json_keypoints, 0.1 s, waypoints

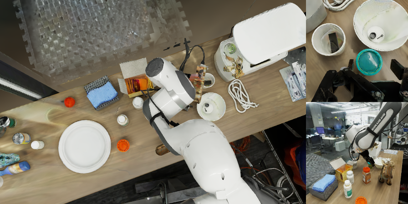R 581 -56 48, -20 -45 -87, -92 39 2, 72. Camera 421 141 1138, 15 -3 -99, -17 -99 0
{"arm": {"points": [605.7, -2.5, 152.2, 623.5, -74.0, 46.9, 538.8, -38.0, 48.4]}}

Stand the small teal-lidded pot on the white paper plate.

{"arm": {"points": [606.3, -6.2, 149.9, 624.6, -77.9, 44.8, 539.3, -42.7, 46.4]}}
